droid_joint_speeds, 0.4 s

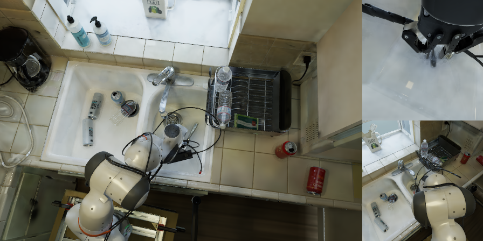R joints -25 25 -1 -136 -8 160 -43, 439 -213 -178, -5 -2 -100, 43 -91 0, 39. Camera 175 -305 1289, 29 6 -96, 21 -98 0

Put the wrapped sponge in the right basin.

[-0.09, -0.55, 0.03, -0.10, 0.04, -0.28, -0.32, 0.60]
